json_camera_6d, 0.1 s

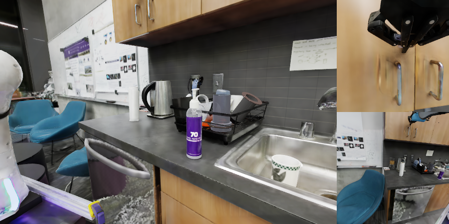R -156 -630 886, 71 29 65, 64 13 -76, 1. Camera 240, -3 -98 -19
{"arm": {"position": [-0.156, -0.630, 0.886], "rotation": [0.303, -0.949, 0.092, 0.640, 0.131, -0.757], "gripper": 0.001}}

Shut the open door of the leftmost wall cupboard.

{"arm": {"position": [-0.185, -0.647, 0.859], "rotation": [0.304, -0.948, 0.090, 0.634, 0.131, -0.762], "gripper": 0.041}}
